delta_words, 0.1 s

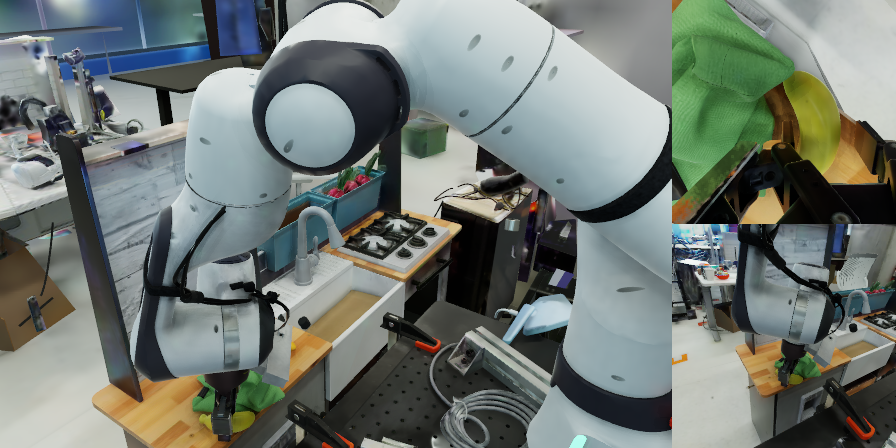R -188 705 659, -9 100 2, 4 3 -100, 46. Camera 724, 0 44 90, 100 0 0

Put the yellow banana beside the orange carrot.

R close 41
